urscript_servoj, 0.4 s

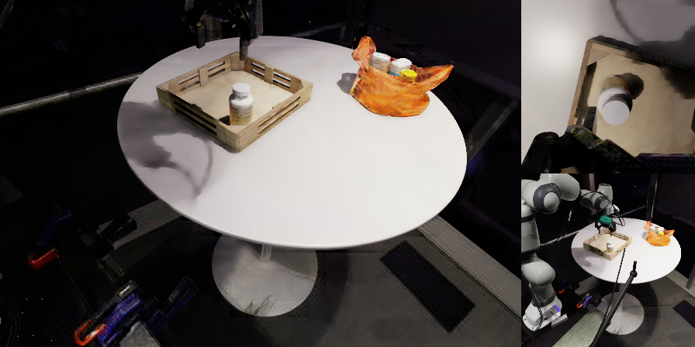R joints 4 9 -1 -117 2 124 -14, 575 34 188, 1 1 -100, -30 95 1, 88. Camera 229 -355 416, 53 42 -73, 66 -74 6
servoj([0.0615, 0.1548, -0.0102, -2.0345, 0.0301, 2.1603, -0.2509])
rq_move(0)

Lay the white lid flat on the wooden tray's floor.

servoj([0.0464, 0.2466, -0.0190, -1.9588, 0.0212, 2.1708, -0.2866])
